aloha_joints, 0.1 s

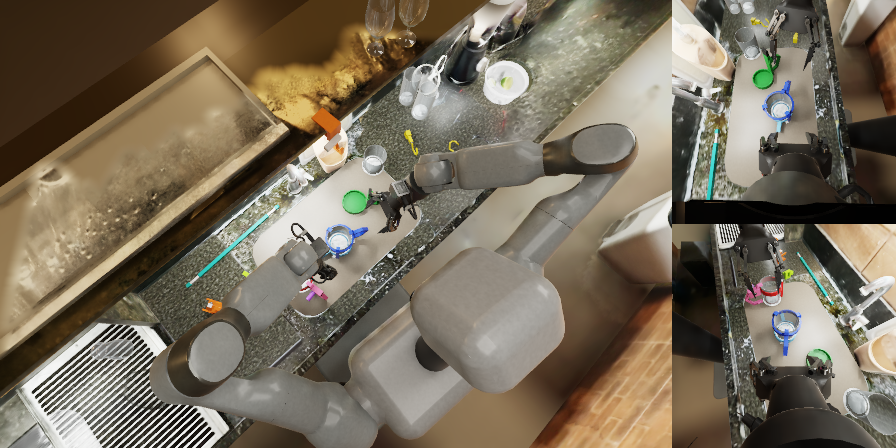R joints 97 31 -148 128 68 -21 -29, 344 -181 120, 14 42 -90, 97 -22 5, 88. L joints -75 -71 115 -122 -97 25 13, 327 17 128, 3 -32 -95, -100 -5 -1, 69. Camera 132 133 1272, 23 -18 -96, -62 -79 0
[-1.307, -1.235, 2.009, -2.126, -1.699, 0.428, 0.232, 0.77, 1.693, 0.547, -2.578, 2.227, 1.196, -0.370, -0.502, 0.99]

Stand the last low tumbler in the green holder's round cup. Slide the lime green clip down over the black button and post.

[-1.347, -1.232, 2.032, -2.142, -1.713, 0.430, 0.245, 0.78, 1.703, 0.564, -2.573, 2.216, 1.178, -0.364, -0.531, 1.00]
